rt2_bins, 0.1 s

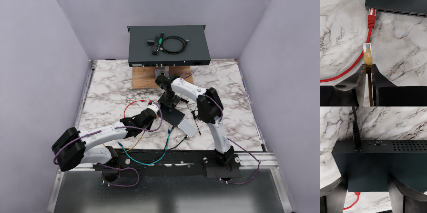R 318 -6 39, 4 -2 -100, -60 -80 -1, 59. L 205 100 68, 61 -30 -74, -48 -88 -5, 10. Camera -171 38 933, 49 -1 -87, -1 -100 0

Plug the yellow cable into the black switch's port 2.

0 128 128 128 128 128 128 84 129 125 122 127 127 126 255
